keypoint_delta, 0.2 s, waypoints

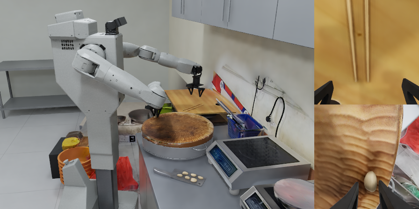R -7 789 1934, 1 100 1, -81 1 59, 27. L 320 734 2254, -1 100 -3, -68 2 73, 89. Camera 935, 0 34 94, 100 0 0

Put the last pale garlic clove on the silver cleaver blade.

R498509501494500502501499496 L500500500497500503503500497
